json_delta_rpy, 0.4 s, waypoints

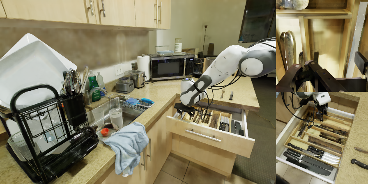R 675 -262 -115, 2 -17 -99, 99 12 -1, 65. Camera 324 675 498, 63 -69 -37, -75 -66 -6

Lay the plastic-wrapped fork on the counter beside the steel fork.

{"arm": {"position": {"x": 1.4, "y": -2.9, "z": -16.8}, "rotation": {"roll": -0.4, "pitch": 0.2, "yaw": 0.4}}}
